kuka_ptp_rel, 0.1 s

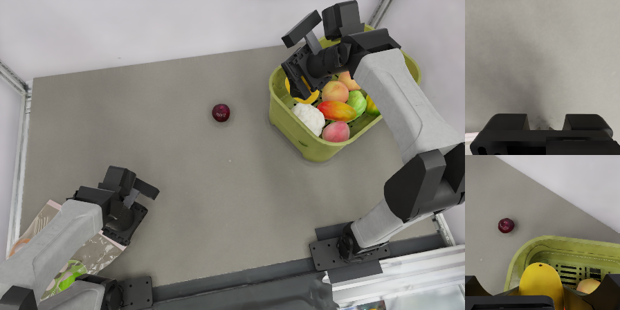R joints 4 98 92 -53 -17 -27, 393 -248 193, 48 32 -82, 58 -81 2, 58. L joints -21 77 35 -49 0 16, 131 266 16, -1 0 -100, -61 -79 0, 12. Camera -10 10 826, 37 -8 -92, -19 -98 1

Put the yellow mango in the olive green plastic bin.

R: PTP_REL {A1 -0.63, A2 0.98, A3 0.08, A4 0.56, A5 0.07, A6 -0.24}
R: GRIP(17.6)
L: GRIP(0.0)
